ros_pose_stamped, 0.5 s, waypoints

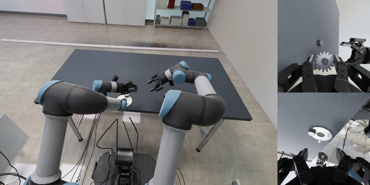R 740 -63 189, -4 74 -68, -94 -25 -22, 62. L 714 62 175, 41 -82 -39, 6 -41 91, 40. Camera -82 -15 947, 70 3 -71, 8 -100 3
right_pose: {position: {x: 0.7399, y: -0.0634, z: 0.1894}, orientation: {x: -0.752, y: 0.523, z: 0.249, w: 0.317}}
right_gripper: {position: 0.0621}
left_pose: {position: {x: 0.7144, y: 0.0616, z: 0.1747}, orientation: {x: 0.823, y: 0.136, z: 0.160, w: 0.528}}
left_gripper: {position: 0.0397}

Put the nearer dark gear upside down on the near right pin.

right_pose: {position: {x: 0.7919, y: -0.1608, z: 0.1254}, orientation: {x: -0.931, y: 0.343, z: -0.023, w: 0.120}}
right_gripper: {position: 0.0623}
left_pose: {position: {x: 0.6951, y: 0.1001, z: 0.1117}, orientation: {x: 0.954, y: -0.079, z: 0.214, w: 0.196}}
left_gripper: {position: 0.0000}
